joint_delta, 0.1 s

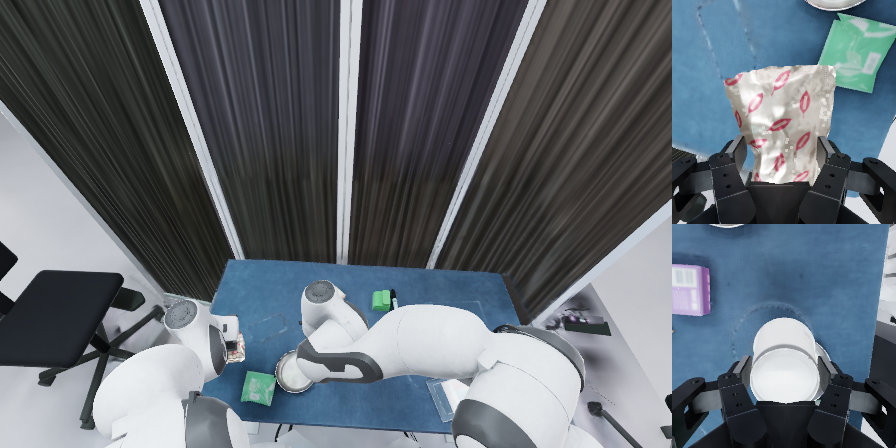R joints 21 7 26 -136 -3 143 95, 344 121 149, -1 2 -100, -100 0 1, 59. L joints 15 -19 15 -169 1 160 61, 329 414 148, 18 2 -98, -96 -22 -18, 60. Camera -53 74 1121, 69 2 -72, 6 -100 3

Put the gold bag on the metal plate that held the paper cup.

R541559500562444485589500 L517526510530519485517497
